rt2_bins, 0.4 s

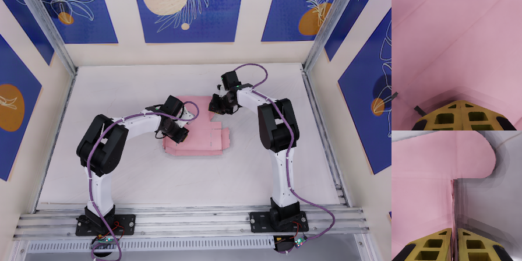R 481 -93 18, 27 46 -84, -3 -87 -49, 5. L 348 39 15, 17 -36 -92, -68 -72 15, 0. Camera -179 -11 955, 51 -1 -86, -2 -100 0

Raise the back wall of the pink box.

0 127 128 127 130 129 128 255 128 128 128 128 128 128 255
